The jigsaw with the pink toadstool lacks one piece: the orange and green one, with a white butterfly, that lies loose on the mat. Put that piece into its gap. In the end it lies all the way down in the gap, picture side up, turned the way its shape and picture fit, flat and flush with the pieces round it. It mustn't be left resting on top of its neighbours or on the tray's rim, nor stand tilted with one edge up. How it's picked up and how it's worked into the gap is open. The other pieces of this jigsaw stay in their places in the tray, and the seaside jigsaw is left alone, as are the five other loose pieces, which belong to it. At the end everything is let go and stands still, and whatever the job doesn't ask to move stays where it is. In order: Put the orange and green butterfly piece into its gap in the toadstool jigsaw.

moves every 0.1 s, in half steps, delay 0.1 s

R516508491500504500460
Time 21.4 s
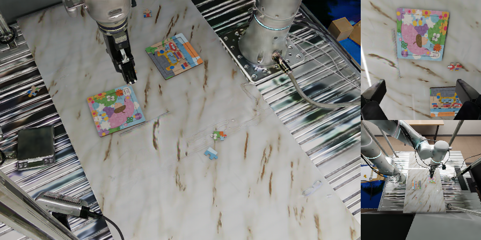C563 R472708393501600500545499411094e564555446

R534516482500508500460
R571534465500512500460
R594544451500518500466
R618556445503520499483
R625560444504522497489
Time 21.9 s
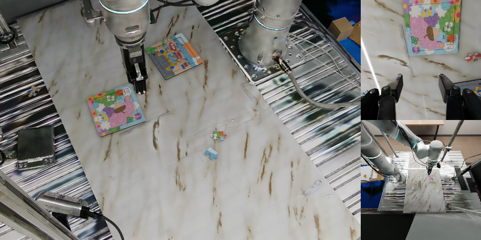C563 R484714385500600499530499405048e566555445

R629562444504522497500
R627562445503524499500
R628566446503520499500
R631568450504516497500
R621564456504512497500
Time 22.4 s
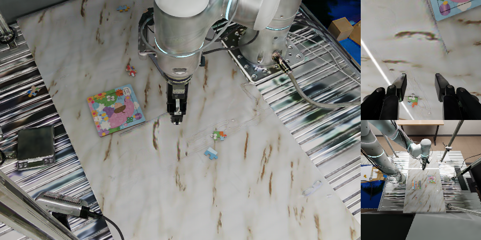C563 R511727369499600499503499400042e565556440

R610558459504506497500
R586544471
R565534480
R542522486
R530518491
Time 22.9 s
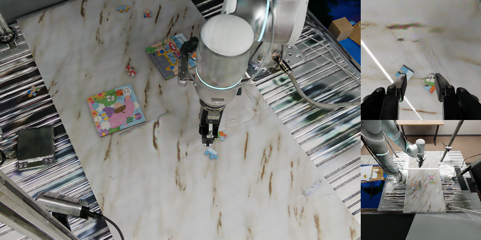C563 R531737360500600500498500400042e562558430

R519512494
R515508497
R507504499
R504504500
hold
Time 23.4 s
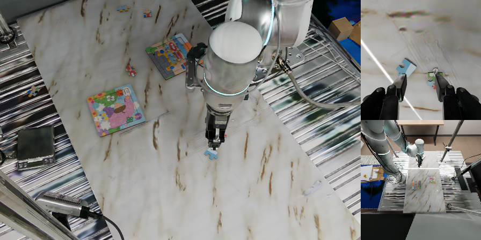C563 R535739359500600500498500400042e562558428

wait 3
R512506516
R523510528
R532520542
R532526542
R522530535
